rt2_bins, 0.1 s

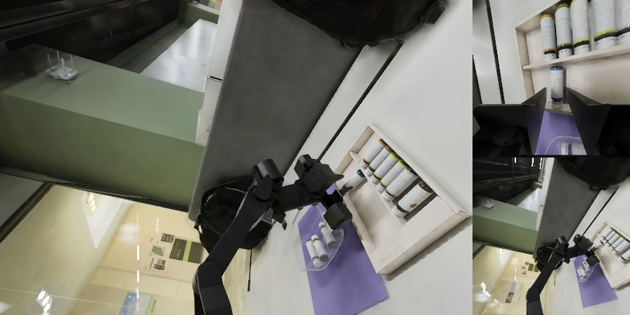R 600 -70 42, 38 -23 -90, -91 7 -40, 32. Camera 195 -382 390, 78 61 -13, 5 -28 -96

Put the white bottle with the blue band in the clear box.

0 129 127 124 128 128 128 157
